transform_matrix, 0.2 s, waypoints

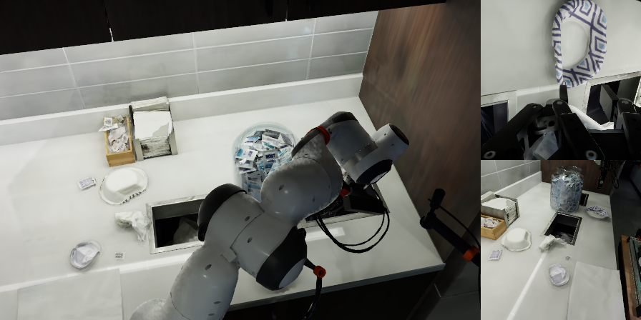R 376 -385 164, -5 55 -84, -14 82 55, 40. Camera -359 -95 1322, 63 -8 -77, -13 -99 0
matrix: -0.988 -0.144 -0.050 0.376 -0.148 0.824 0.548 -0.385 -0.038 0.549 -0.835 0.164; gripper: 0.040

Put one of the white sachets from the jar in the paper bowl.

matrix: -0.993 -0.118 0.030 0.397 -0.101 0.935 0.339 -0.367 -0.068 0.333 -0.940 0.226; gripper: 0.064
